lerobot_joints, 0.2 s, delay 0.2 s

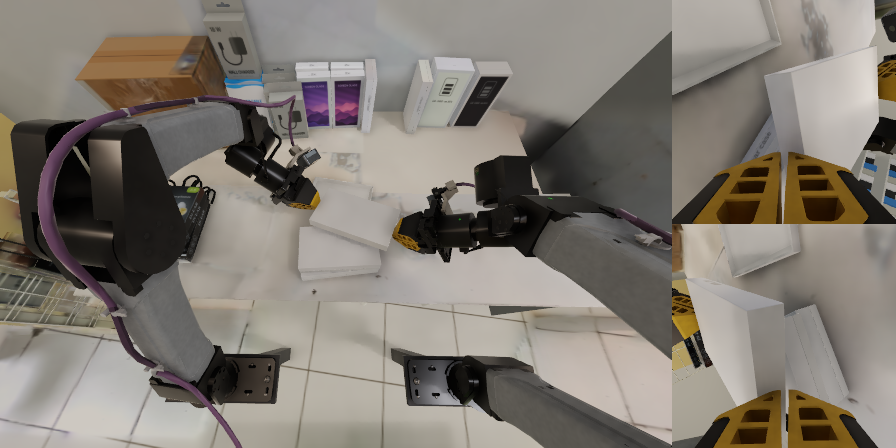R joints -2 79 44 -38 -48 34, 262 -114 112, 22 74 -64, -36 -54 -76, 0. L joints -7 123 93 -77 53 27, 337 58 102, -27 -77 -57, -28 -51 81, 0. Camera 84 3 525, 43 2 -90, 1 -100 -2
{"right_j1.pos": -1.6, "right_j2.pos": 78.7, "right_j3.pos": 44.4, "right_j4.pos": -38.4, "right_j5.pos": -48.1, "right_j6.pos": 33.7, "right_grip.pos": 0, "left_j1.pos": -6.8, "left_j2.pos": 123.1, "left_j3.pos": 93.3, "left_j4.pos": -77.1, "left_j5.pos": 52.9, "left_j6.pos": 26.7, "left_grip.pos": 0}

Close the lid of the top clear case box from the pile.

{"right_j1.pos": 2.0, "right_j2.pos": 98.5, "right_j3.pos": 62.2, "right_j4.pos": -35.7, "right_j5.pos": -53.9, "right_j6.pos": 28.1, "right_grip.pos": 0, "left_j1.pos": -5.0, "left_j2.pos": 133.9, "left_j3.pos": 111.5, "left_j4.pos": -86.1, "left_j5.pos": 57.4, "left_j6.pos": 24.0, "left_grip.pos": 0}
